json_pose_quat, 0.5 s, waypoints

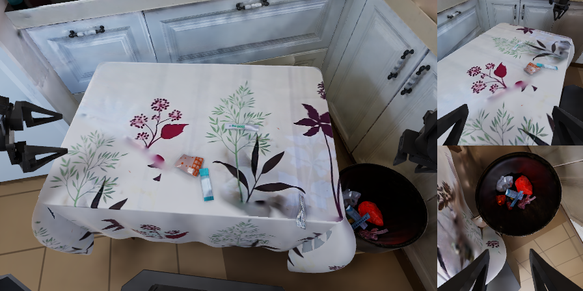R 575 -488 54, 0 -1 -100, -33 -94 1, 48. L 502 333 195, 46 -79 -42, -87 -50 0, 99. Base. Camera 209 -77 677, 52 9 -85, 12 -99 -4
{"right": {"position": [0.575, -0.488, 0.054], "rotation": [0.006, 0.986, -0.168, 0.003], "gripper": 0.048}, "left": {"position": [0.502, 0.333, 0.195], "rotation": [0.268, 0.729, -0.421, 0.469], "gripper": 0.099}, "base": [0.000, 0.000, 0.000]}

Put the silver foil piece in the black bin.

{"right": {"position": [0.574, -0.489, 0.048], "rotation": [0.002, 0.985, -0.170, -0.001]}, "left": {"rotation": [0.268, 0.728, -0.421, 0.469]}, "base": [0.000, 0.000, -0.001]}
